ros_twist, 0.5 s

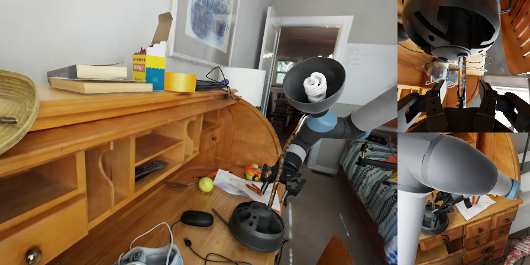R 464 -165 319, 20 86 -48, -98 17 -9, 50. Camera 459 477 645, 38 -89 -26, -91 -41 10

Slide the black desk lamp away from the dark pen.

twist: {linear: {x: 0.000, y: -0.001, z: 0.001}, angular: {x: 0.00, y: 0.00, z: 0.00}}
gripper: {position: 0.000}
